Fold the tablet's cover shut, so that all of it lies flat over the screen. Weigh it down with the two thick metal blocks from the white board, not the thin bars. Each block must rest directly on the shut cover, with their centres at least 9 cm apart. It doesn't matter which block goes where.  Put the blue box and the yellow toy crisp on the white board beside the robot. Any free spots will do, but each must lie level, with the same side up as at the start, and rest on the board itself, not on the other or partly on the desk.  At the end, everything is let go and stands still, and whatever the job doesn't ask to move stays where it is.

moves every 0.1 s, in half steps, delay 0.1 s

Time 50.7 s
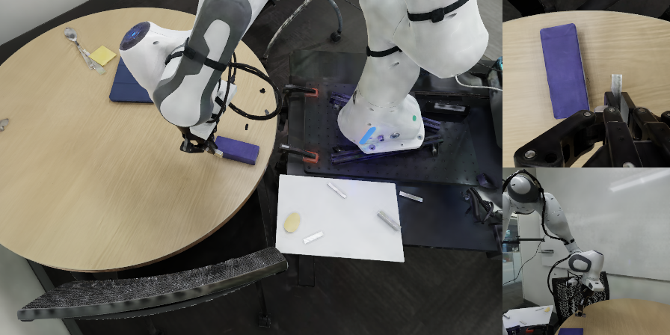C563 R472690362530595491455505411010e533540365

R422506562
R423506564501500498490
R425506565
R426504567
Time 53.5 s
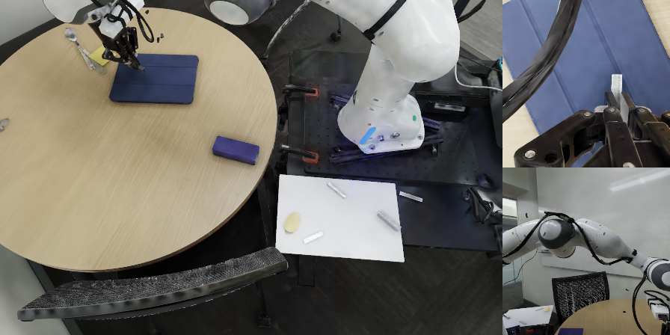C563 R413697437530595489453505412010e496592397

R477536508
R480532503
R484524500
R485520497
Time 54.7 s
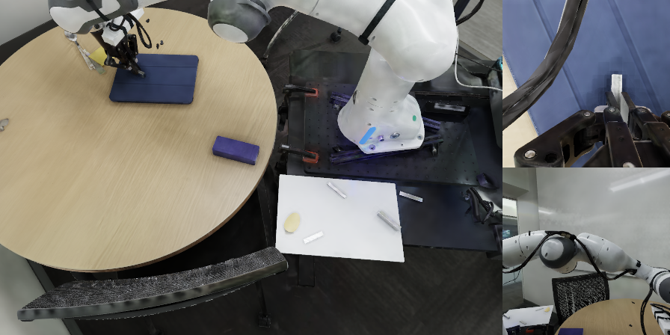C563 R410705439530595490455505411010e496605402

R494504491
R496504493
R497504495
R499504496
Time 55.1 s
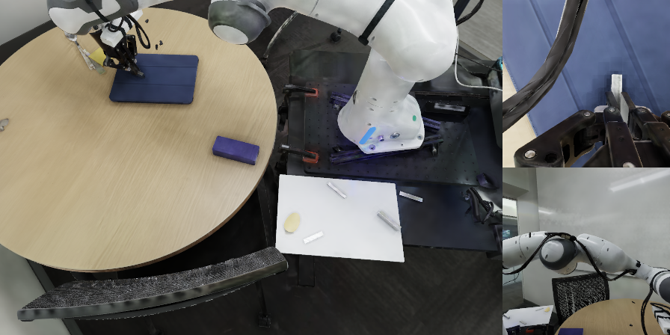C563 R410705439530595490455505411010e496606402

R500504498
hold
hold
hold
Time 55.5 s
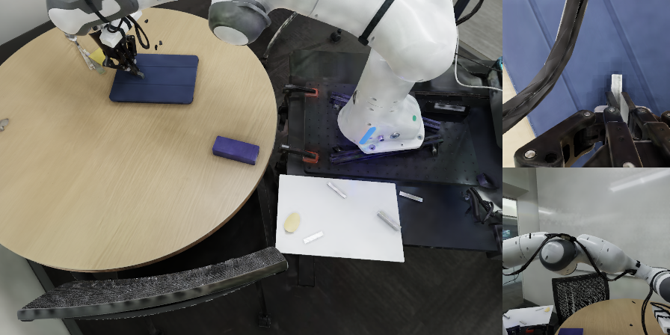C563 R410705438530595491455506411010e496607402

hold
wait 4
R501502498500502500538
R501502498500502500538
R501498498500502500538
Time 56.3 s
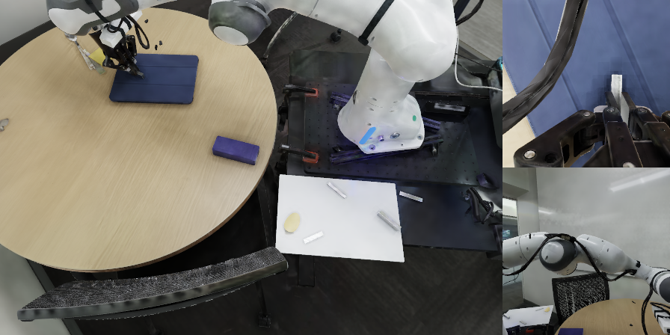C563 R410706438531595490454506411015e496607402

R499488502500500502528
R497454503500500502520
R500424500500500502511
R517406486500500502507
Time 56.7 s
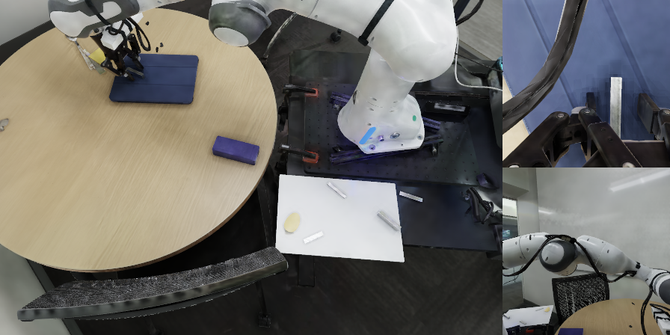C563 R410706438531595490454506411047e496606402

R536394471500498500505
R562412452500496500509
R584434440500492498505
R603456434498492499509
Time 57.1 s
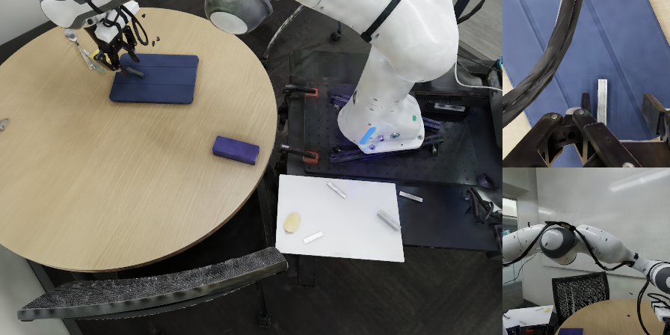C563 R410697434529595490454505411056e496595397

R615468433497492497505
R620474436498492499511
R621472438498492500506
R617470439498492500511
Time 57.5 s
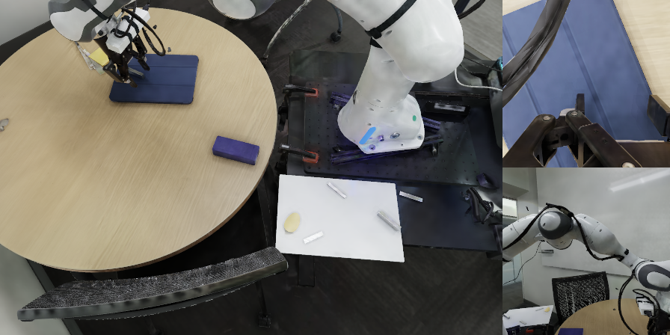C563 R422698422530595491457505410070e499578387

R617466439498492500505
R613466440497492503511
R611466440497492503506
R609468441497494505509
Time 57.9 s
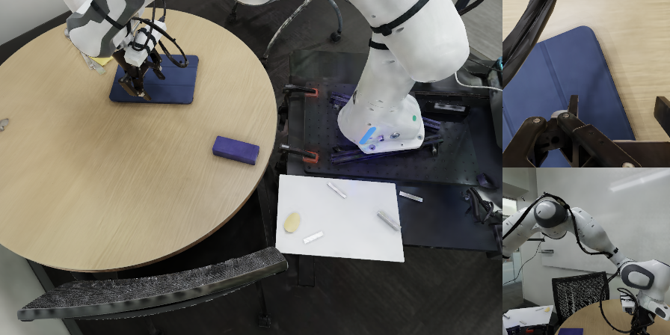C563 R434698412531594491460504408081e504567381

R607468441497494505500
R605470441497494505505
R605470440497492505500
R603470440497492505500
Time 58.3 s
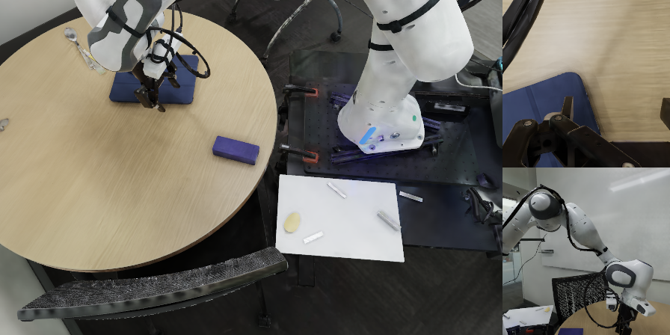C563 R444699404532595491462504407084e509559377

R602472438497492505500
R600472439497494505500
R600472439495494505500
R598472439495496505500
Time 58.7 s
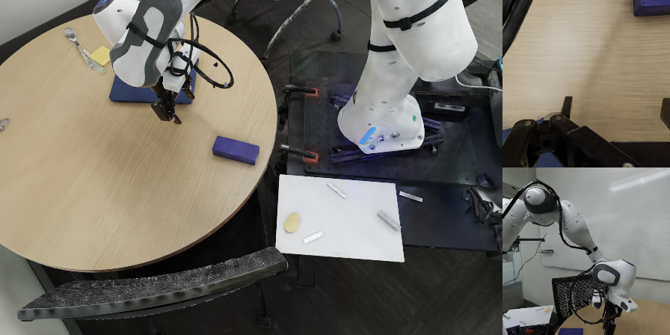C563 R456699394532595492466504406085e515553373

R596472439495496505500
R596474438497496505500
R595474436497498505500
R571474454
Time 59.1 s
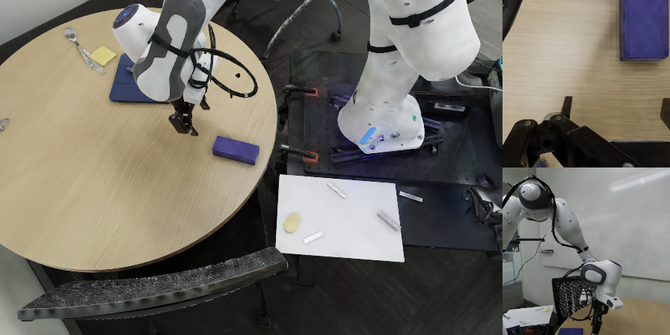C563 R467700385532594493470502405085e521547371

R568474459497502505500
R561474464497502505500
R560476467495502505500
R547476474497502505500
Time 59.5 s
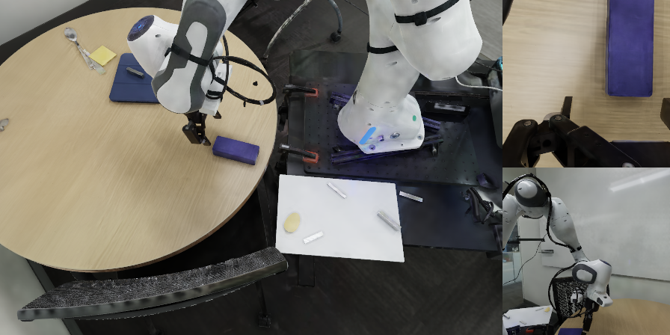C563 R476700378532594493473502404085e525544369

R541476476497504505500
R538476476497504505500
R536476479497506505500
R534478479497506505500
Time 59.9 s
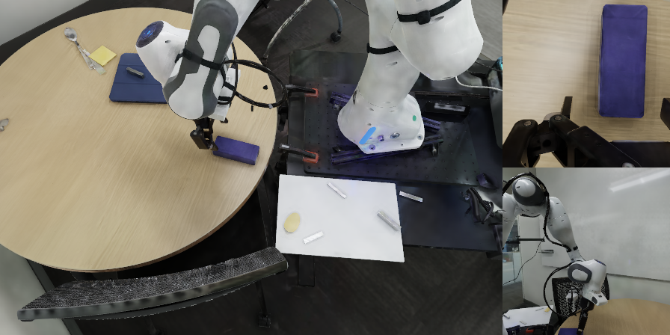C563 R480700375532594494474502403085e528542368

R533478482495506505500
R531478482495506505500
R529478483495506505500
R529478483495506505500
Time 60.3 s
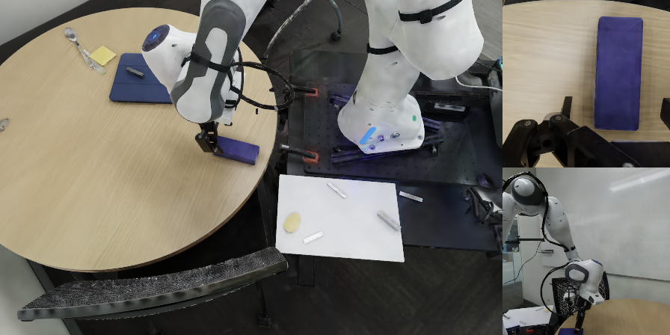C563 R483700373532595494475502403085e529541368

R523478484495506505500
R519478487495508505500
R516478490495508503500
R515478492497508503500
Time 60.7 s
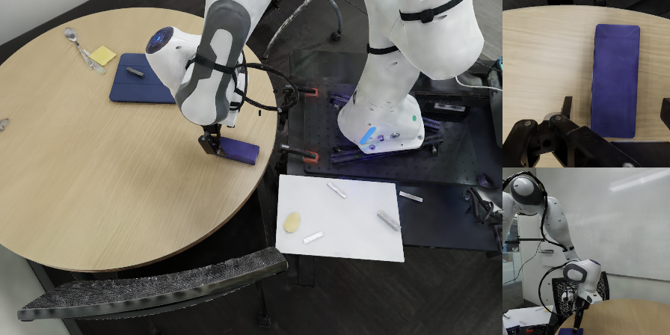C563 R484700372532595494475502403085e530541368

R513478495497508503500
R513478495497508503500
R511478495497506503500
R508482498497504503500
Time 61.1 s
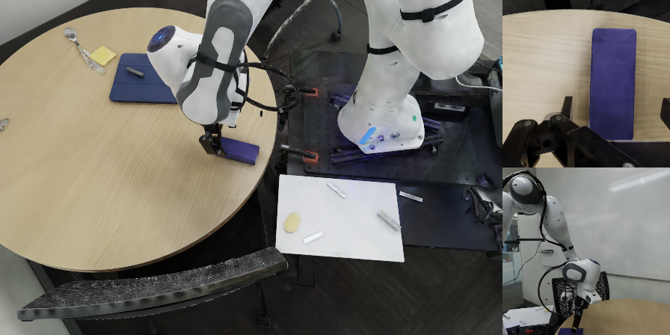C563 R485699371531595493473501404085e531540368

R504488501
R500496502
hold
R499506502
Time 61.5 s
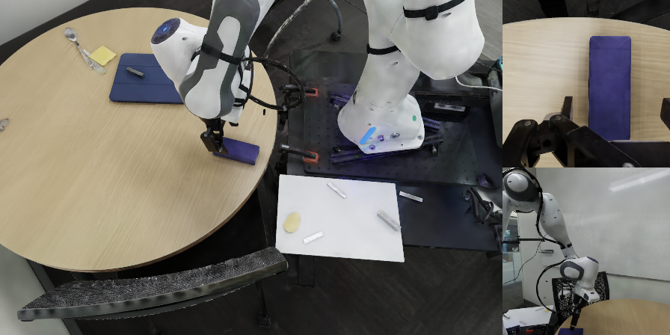C563 R486696371530595491471500404085e534538370

R497506503
R497506503
R497506503
R497506503
R497506503
R497506503
R496506501
R496504501
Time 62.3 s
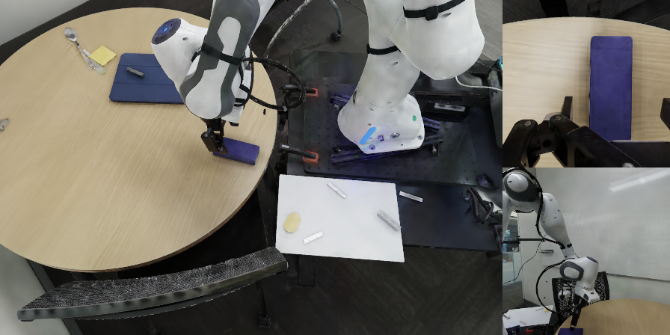C563 R486697371530595491472500404085e534538369

R496502499
R496500499
R496500499
hold
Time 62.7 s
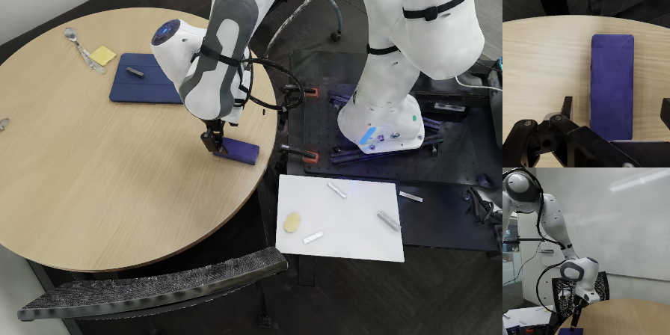C563 R486697371530595491472500404085e533538369

hold
hold
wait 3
R509520496
R517542494
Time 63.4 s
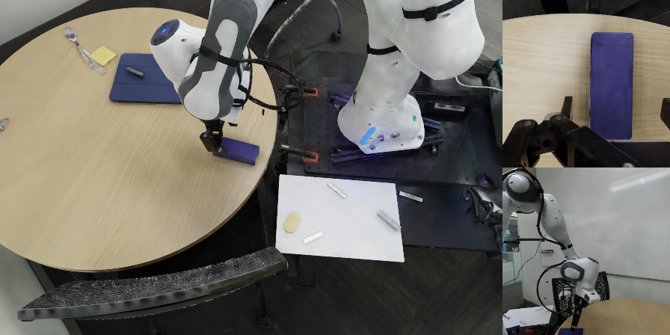C563 R485698371530595491472500404085e532539369

R521556493
R523564494
R520556497
R516546498
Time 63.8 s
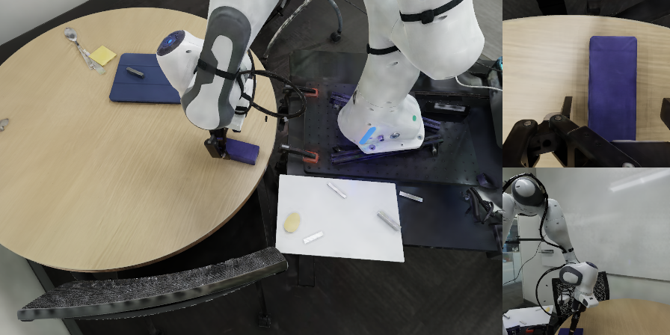C563 R489705370531595491472500404085e528542366

R508528500500500502491
R502514501499500502491
R498504500499500502484
R496500499499500502491
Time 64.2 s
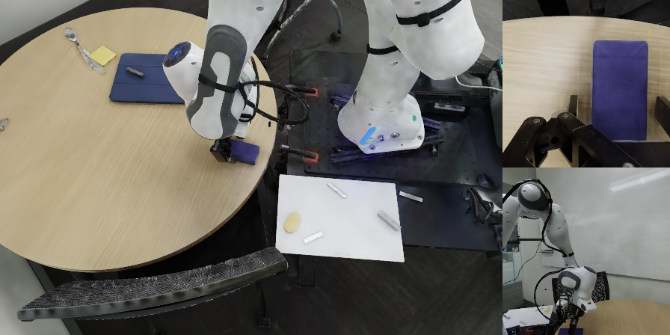C563 R490709370531595492472501404075e525545365

R496500499499502504484
R496500499499500502492
R498498500499500502460
R500498500500500502460
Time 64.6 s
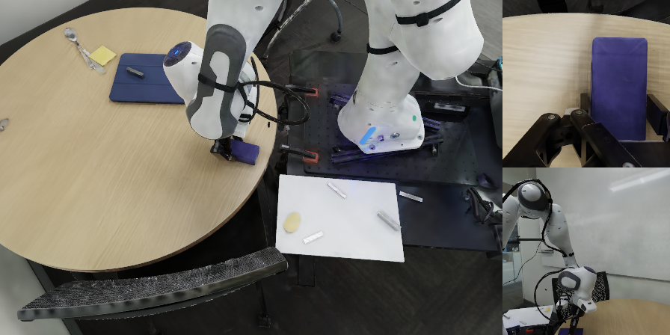C563 R489709370530595491472500404056e525545365

R500496500500500500460
R502494500500500500460
R502484500500500500460
R504474499500500500460
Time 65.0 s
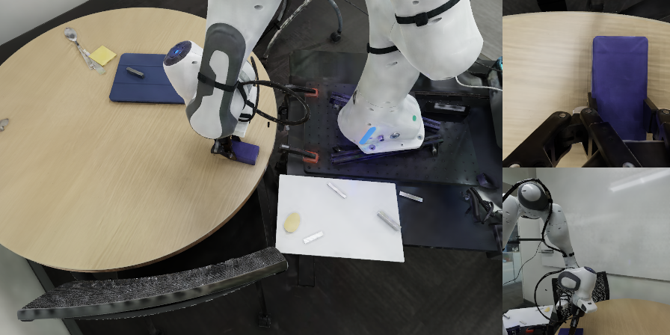C563 R489709370530595491472500404044e526544366

R504436499500500500460
R504400501
R511408502
R516426498
